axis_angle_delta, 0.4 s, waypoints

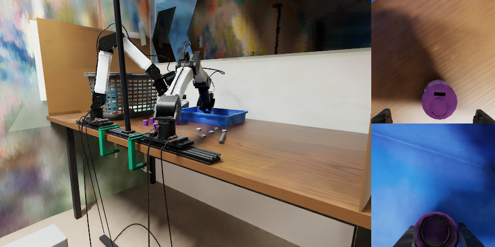R 587 -7 44, 58 24 -78, 38 -92 0, 26. L 320 25 61, 35 -25 -91, -58 -82 0, 52. Camera -519 -792 242, 74 64 -20, 66 -75 0

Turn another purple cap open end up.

right position: 0.0 0.1 -0.3; rotation: 0.29 0.38 0.88 0.3; gripper: 2.0
left position: 0.0 0.0 0.0; gripper: 5.2
